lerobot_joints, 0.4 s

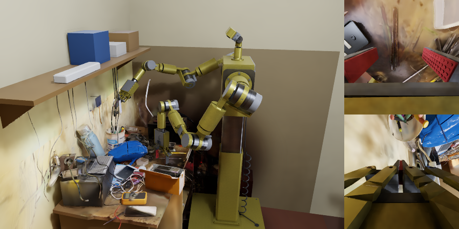R joints -28 97 -131 50 49 -57 -22, 758 -58 299, 46 61 -65, -81 58 -3, 0. L joints -117 -97 147 -89 -20 109 -113, 417 163 35, 0 0 -100, 77 -64 0, 83. Camera 126 1768 928, 13 -93 -34, -99 -14 0
{"right_j1.pos": -27.7, "right_j2.pos": 96.6, "right_j3.pos": -130.7, "right_j4.pos": 49.8, "right_j5.pos": 49.1, "right_j6.pos": -56.6, "right_j7.pos": -22.1, "right_grip.pos": 0, "left_j1.pos": -116.9, "left_j2.pos": -97.1, "left_j3.pos": 147.5, "left_j4.pos": -89.0, "left_j5.pos": -19.5, "left_j6.pos": 108.6, "left_j7.pos": -112.7, "left_grip.pos": 100}

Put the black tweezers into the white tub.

{"right_j1.pos": -27.7, "right_j2.pos": 96.6, "right_j3.pos": -130.7, "right_j4.pos": 49.8, "right_j5.pos": 49.1, "right_j6.pos": -56.6, "right_j7.pos": -22.1, "right_grip.pos": 0, "left_j1.pos": -116.1, "left_j2.pos": -95.1, "left_j3.pos": 146.8, "left_j4.pos": -91.8, "left_j5.pos": -19.8, "left_j6.pos": 109.5, "left_j7.pos": -109.7, "left_grip.pos": 100}
